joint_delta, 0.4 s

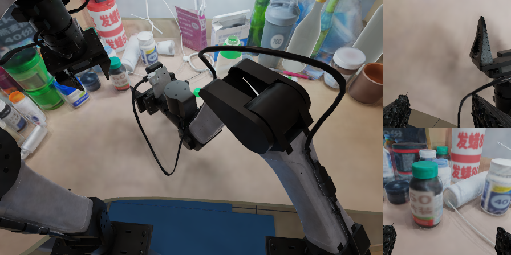R joints 47 138 67 68 1 1, 411 203 82, 70 71 -4, 71 -70 0, 86. L joints 6 88 91 -85 0 -29, 283 264 216, 13 2 -99, 57 -82 6, 56. Camera -45 7 557, 54 8 -84, 9 -100 -4

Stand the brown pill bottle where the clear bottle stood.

R516542573458487501499 L518462507487497529501
